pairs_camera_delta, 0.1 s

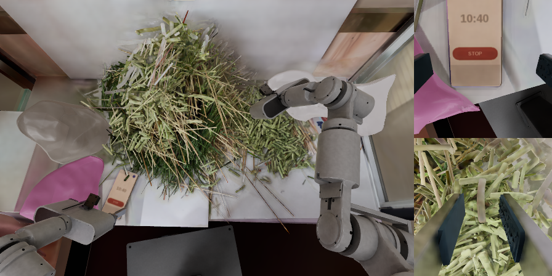R 178 -119 747, -23 -6 97, 83 -54 16, 30. L -317 219 679, 13 7 99, 95 28 -14, 94. Base. Camera 776, -3 -35 -94

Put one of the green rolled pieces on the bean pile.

R: position x=+0 y=+26 z=-8 rotation rx=-0.8 ry=+2.4 rz=-13.4 grip=-1 | L: position x=+0 y=+0 z=+0 rotation rx=+0.0 ry=+0.0 rz=-0.1 | base forward=+0 left=+0 turn_left=+0.0
